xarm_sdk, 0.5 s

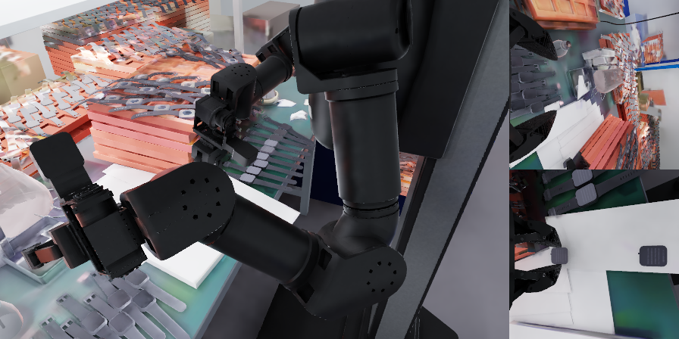R 367 23 29, 21 -5 -98, 26 97 0, 33. L 378 434 237, 74 -34 -58, -42 -91 0, 92. Camera -62 728 683, 30 -75 -59, -93 -37 0
right.set_servo_cartesian([366.8, 23.0, 29.0, 179.9, 12.5, 165.0])
right.set_gripper_position(299)
left.set_servo_cartesian([378.2, 433.9, 237.4, 179.9, -54.8, -24.7])
left.set_gripper_position(850)

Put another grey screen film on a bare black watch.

right.set_servo_cartesian([349.3, -2.4, 39.6, 179.9, 12.5, 165.3])
right.set_gripper_position(257)
